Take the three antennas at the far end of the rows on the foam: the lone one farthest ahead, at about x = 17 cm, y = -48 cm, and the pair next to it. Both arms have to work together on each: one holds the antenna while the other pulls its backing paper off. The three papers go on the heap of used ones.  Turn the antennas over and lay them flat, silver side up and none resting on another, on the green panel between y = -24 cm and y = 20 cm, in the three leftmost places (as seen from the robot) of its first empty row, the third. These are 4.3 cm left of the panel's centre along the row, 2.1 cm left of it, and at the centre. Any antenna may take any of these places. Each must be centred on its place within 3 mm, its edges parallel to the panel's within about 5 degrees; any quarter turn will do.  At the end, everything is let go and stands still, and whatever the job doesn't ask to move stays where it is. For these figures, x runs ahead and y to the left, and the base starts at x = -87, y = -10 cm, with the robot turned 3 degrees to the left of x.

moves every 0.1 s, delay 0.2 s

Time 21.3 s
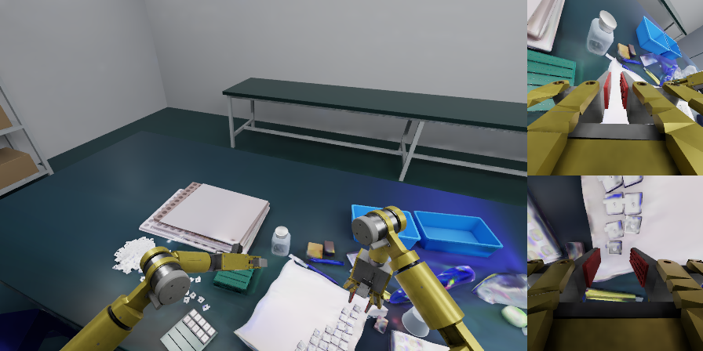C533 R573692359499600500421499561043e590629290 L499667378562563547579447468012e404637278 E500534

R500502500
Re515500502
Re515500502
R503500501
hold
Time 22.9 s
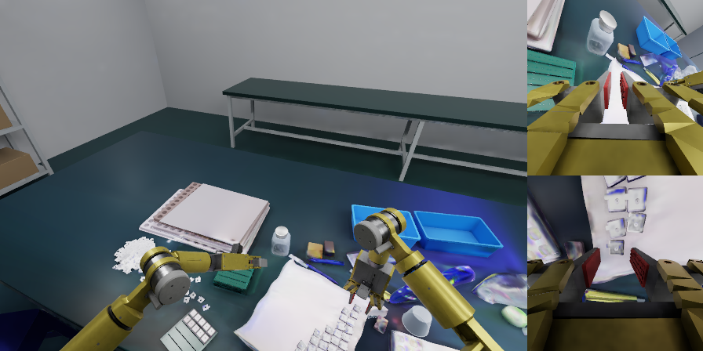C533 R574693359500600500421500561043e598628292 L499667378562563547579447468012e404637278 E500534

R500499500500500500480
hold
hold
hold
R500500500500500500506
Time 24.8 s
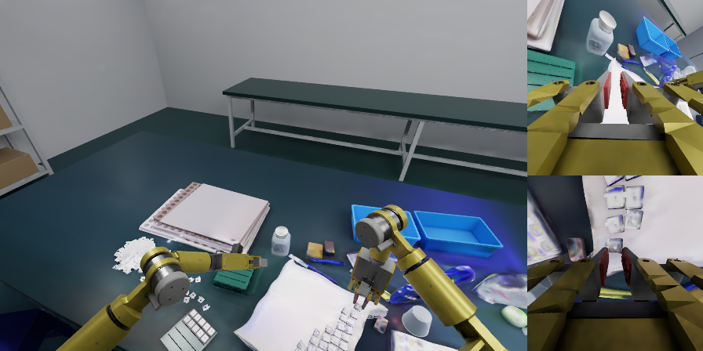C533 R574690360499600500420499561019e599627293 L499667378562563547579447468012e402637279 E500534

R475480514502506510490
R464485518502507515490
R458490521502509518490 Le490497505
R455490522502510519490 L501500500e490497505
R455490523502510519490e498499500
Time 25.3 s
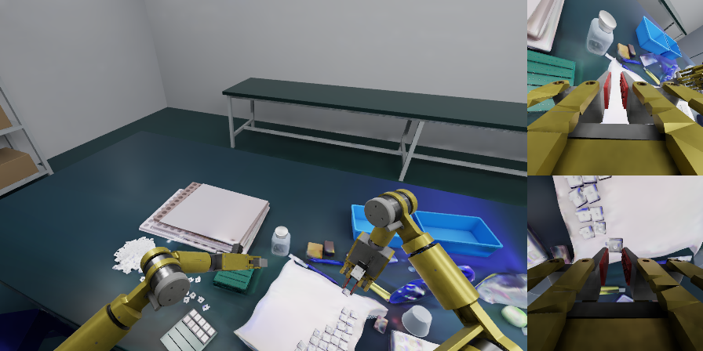C533 R563681367481598504428484568019e597624297 L499667378562563547579447468012e401636279 E500534

R456491521502510519490e500501498
R457491521502509519490 L501500499
R456492521502510519490
R456491521502510519490
R455491521501510519490e497505493 L501500501
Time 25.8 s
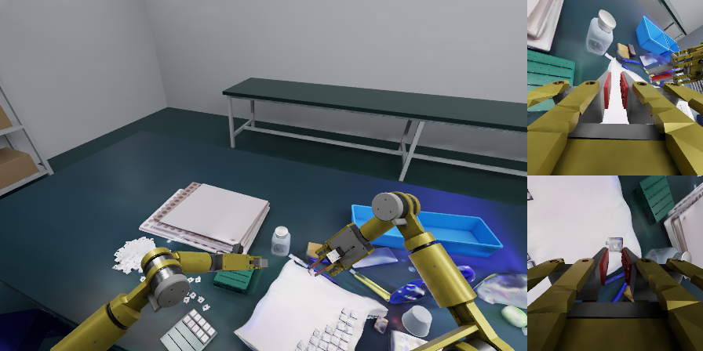C533 R538675380449585515453458578019e594624296 L500667378562563547579447467012e400636280 E500534

R455491521501510519490e499505494 L502501501e494497504
R458493519502509518490 L505503505e497496506
R460493519502509517490 L507505509
R470494513501506513490e499502496 L510506511
R480496507500503508490e509502500 L511507512
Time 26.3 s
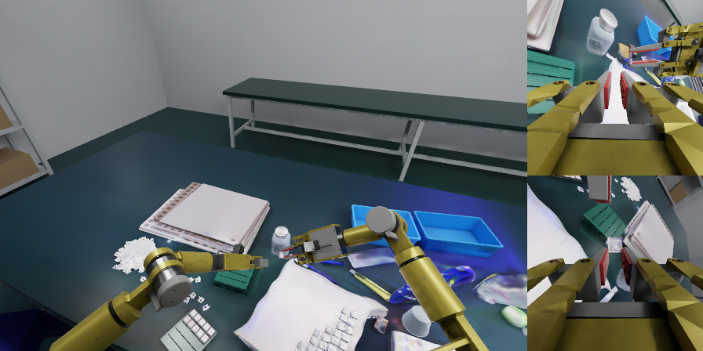C533 R515671392427561529486444582019e589627292 L500669380561563547579448468012e399635282 E500534

R493501503500501503490 L509505509
L506503506
L503501503e496496506
Re509500501 Le494497504
Re509500501
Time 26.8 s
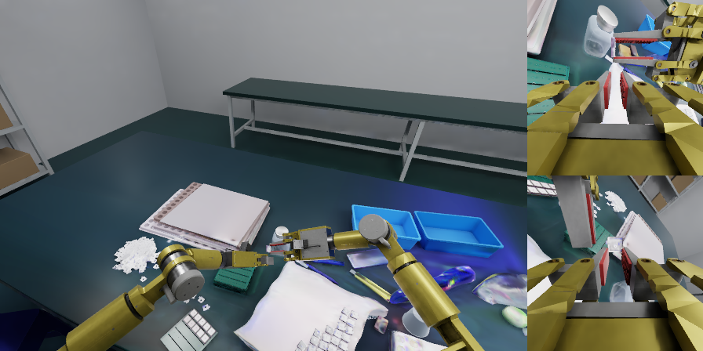C533 R507669394421552533496443582019e589628291 L505671384562563547579447468012e402633285 E500534

hold
hold
hold
hold
hold
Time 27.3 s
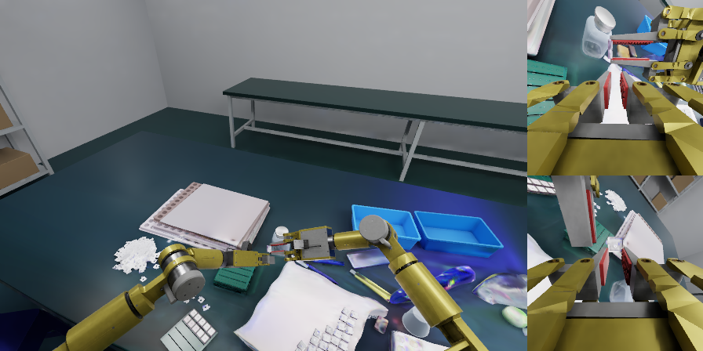C533 R507669395422553533496443582019e591628291 L505671384562563547578447467012e402632286 E500534

hold
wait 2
L500500501499498498500
L500499501497497497500
L500498502494495496500
L500496504493493494500
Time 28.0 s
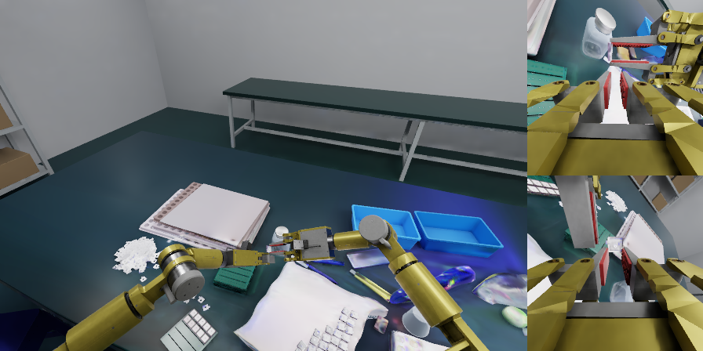C533 R507669394421553533496443582019e591628291 L505671384562562547578446469012e402632286 E500534

L500496505492492494500e501498502
L500496505491491494500e500496504
L500496505492491494500
L499497504493492494500
L500498503495495495500
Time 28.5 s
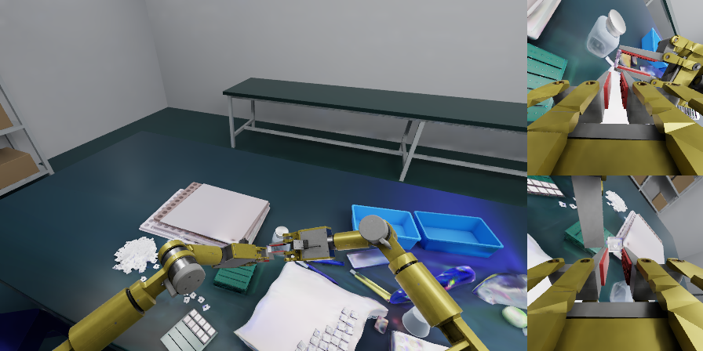C533 R507669394421553533496443582019e591628291 L505670387562563547574434490012e403632287 E500534

L500498502496496497500e495496505
L500499501498498499500e493496506
hold
hold
hold
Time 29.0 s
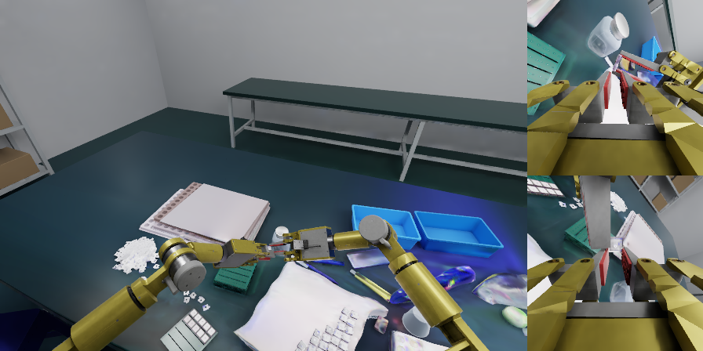C533 R507669394421553533496443582019e591628291 L505669387562562547570429501012e404631287 E500534

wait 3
L500498500
Le493496506
L500499500500500500487e493496505
L500500500500500500487
L501499500500500500493
hold
hold
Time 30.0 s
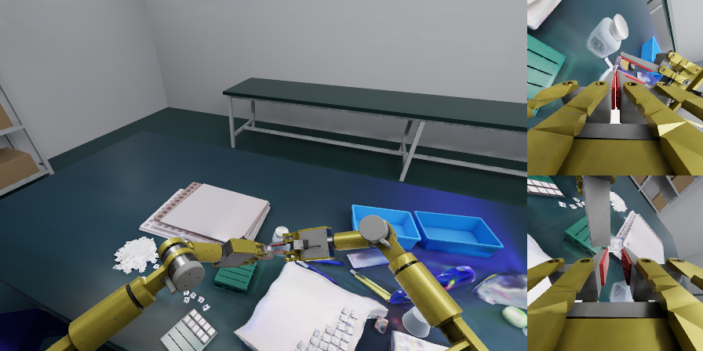C533 R507669394421553533496443582019e591628291 L505669388562562547570429500001e402630288 E500534

hold
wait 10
L501499499
Re516499503 L502498498
Re519499504 L501497496e494497503
R501501498 L500496495e491497503
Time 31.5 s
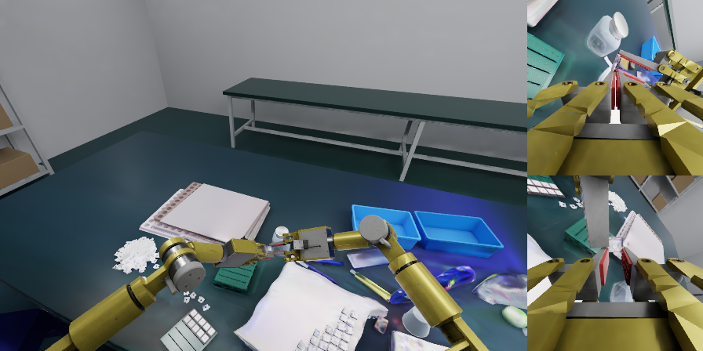C533 R506669394421552533496443582019e592628291 L506668387562562547570429500001e402630289 E500534

L495494493
L492490490
Re516498504 L485491491499499499499
Re517498504 L477494494499497499499
R502501500 L462499502498494499499
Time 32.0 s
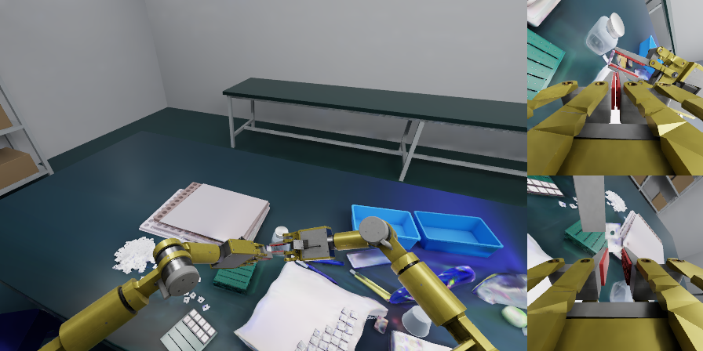C533 R506669394421552533496443582018e596628292 L503665384563562547570429500001e398631288 E500534

L451504508496492499499
R499497496502499501490 L443507512496491499499
R499495493503498502490 L441508514496490498499
R499492486507496503490e517508489 L440508514496489498499
R498489480510494505490e520512483 L440508514495490498499
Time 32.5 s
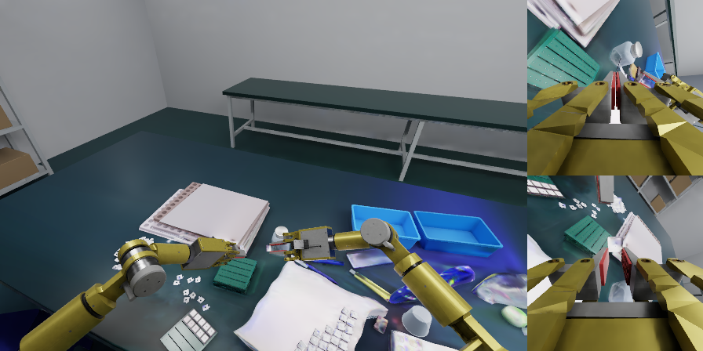C533 R507668394421551533496441581018e600628292 L480666387558563552568428514001e385633283 E500534

R499490476510493505490 L440509513495490498499
R498488476511493505490 L440507514496489499499e484500489
R498488475512493506490 L439509514496490499499e486499490
R498488475511492506490 L440508514496490498499
R498488475510492505490 L441507514495490498499
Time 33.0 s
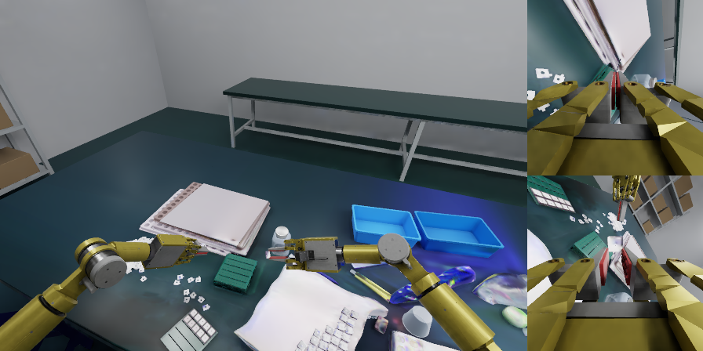C533 R505662383413537532492425566018e606634283 L448671394549566557560427533001e373632277 E500534

R497487475510493506490 L440508514495490498499
R497488476511493506490 L439508514496489499499
R497487475511493506490 L441507513496490499499
R498487475511493506490 L440507514496490498499
R497488476511492505490 L440508514496489498499
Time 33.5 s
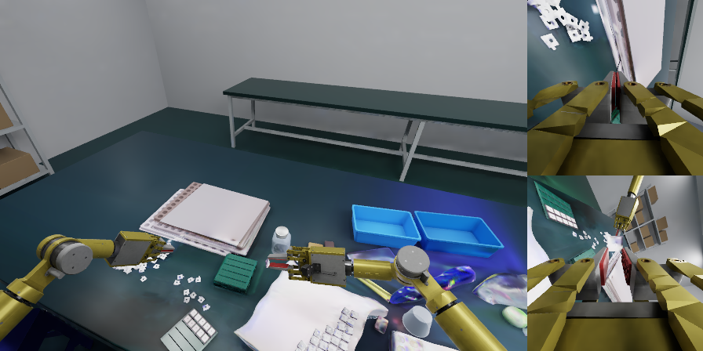C533 R504654370405520525494411546018e609638275 L415676400541570559550429550001e364628275 E500534

R497487476510492506490 L442508514496490498499e493490507
R497487476510492506490 L441507514495490498499
R497486476511493506490 L455510511496492499499
R498486476511493505490 L466516508498494499499
R497488477510493505490 L482521504499497499499
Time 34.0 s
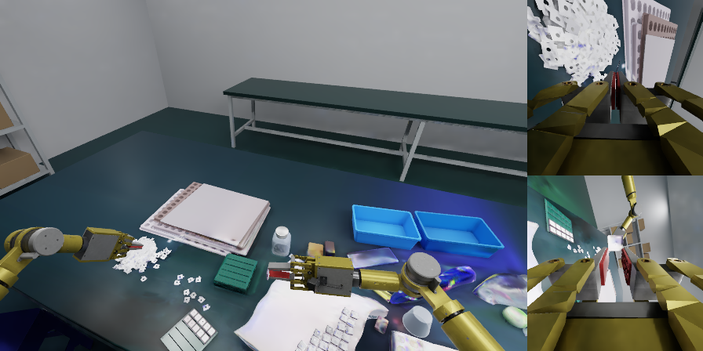C533 R504647357401505514498403523018e610640272 L384681408532573560536432563001e358623278 E500534

R497488479509493505490 L494524501
R498491484506495504490 L499519500
R499494490504497502490 L501512499
R499496495 L501506500
R499499498
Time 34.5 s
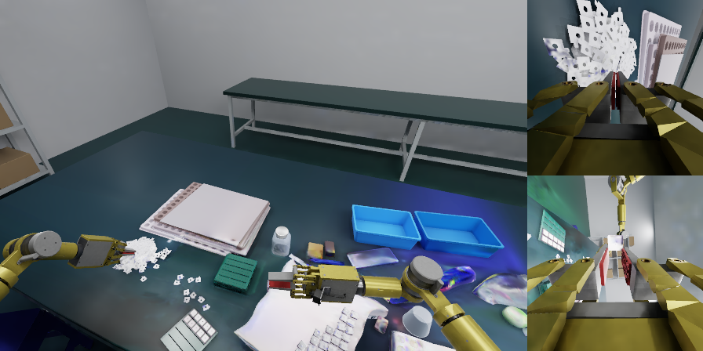C533 R503642347400496503505400506019e609640271 L376691409530574560533433566001e358622280 E500534

hold
hold
L500499499500500500517
L500499500500500500517
L500500500500500500515
L500500500500500500505
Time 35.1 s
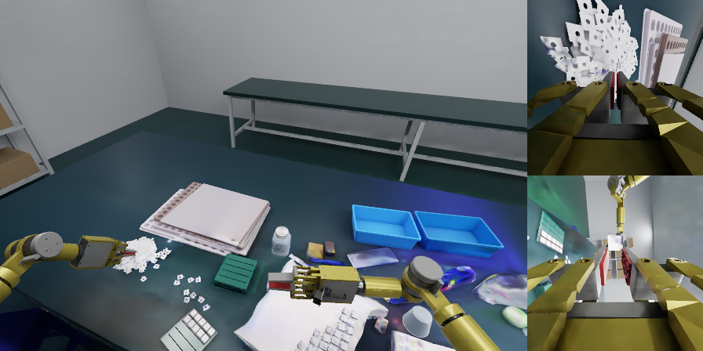C533 R503641346400495502505400505019e609640271 L376692409530574560533432566008e359622280 E500534

hold
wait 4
L500498500
L500496500
L501487499
L501479499
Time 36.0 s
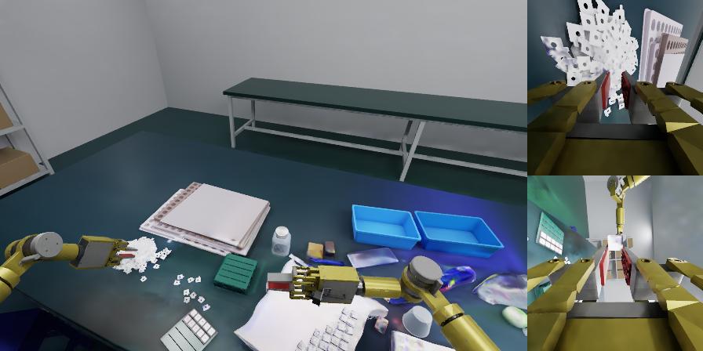C533 R503641345400495502506400505019e609640271 L376692409530574561533432566016e359622280 E500534

L511475494501503498500
L520473487502506496500
L533476478503509494518
L544479472505512492518
L547482469505512491513
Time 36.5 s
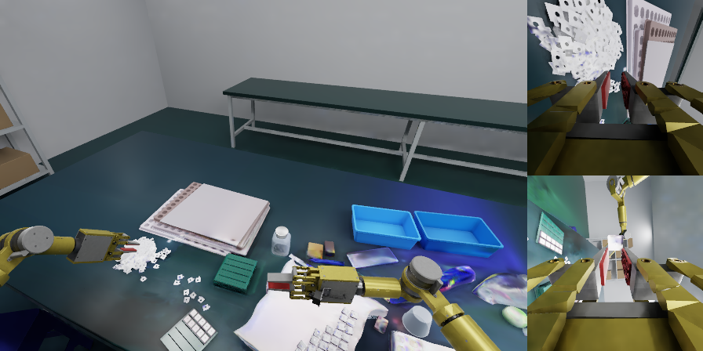C533 R503641345400495502506400505019e609640271 L385680405538571560534429562018e356622277 E500534

L549483467504513491500
L549482467504513491500
L549481468504513490500e508512485
L550482468505513490500e511512488
L551481468505513490500
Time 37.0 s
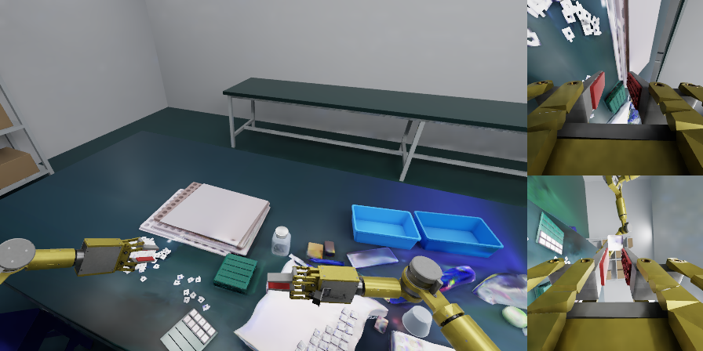C533 R503641345400495502505400505019e609640271 L411669388562557553535419546033e356627266 E500534

L550481467504513491500
L549481468504513491500
L551481467505514490500
L551480467505513490500
L550480467504513490500
